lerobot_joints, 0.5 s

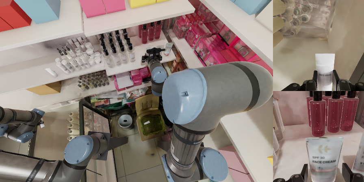R joints 105 -58 119 -214 -93 2, 647 -14 59, 89 17 -43, 18 -98 -1, 61. L joints 163 -37 104 -170 -100 217, 108 952 -282, 24 16 -96, -57 82 0, 28. Camera 76 2 650, 41 9 -91, 9 -99 -6
{"right_j1.pos": 104.8, "right_j2.pos": -58.5, "right_j3.pos": 118.9, "right_j4.pos": -214.5, "right_j5.pos": -93.5, "right_j6.pos": 1.7, "right_grip.pos": 70, "left_j1.pos": 162.9, "left_j2.pos": -36.5, "left_j3.pos": 103.7, "left_j4.pos": -170.3, "left_j5.pos": -100.2, "left_j6.pos": 216.6, "left_grip.pos": 32}

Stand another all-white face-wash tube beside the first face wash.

{"right_j1.pos": 106.9, "right_j2.pos": -63.9, "right_j3.pos": 133.9, "right_j4.pos": -218.7, "right_j5.pos": -96.0, "right_j6.pos": 7.4, "right_grip.pos": 71, "left_j1.pos": 161.7, "left_j2.pos": -48.5, "left_j3.pos": 110.0, "left_j4.pos": -166.7, "left_j5.pos": -105.8, "left_j6.pos": 194.7, "left_grip.pos": 0}
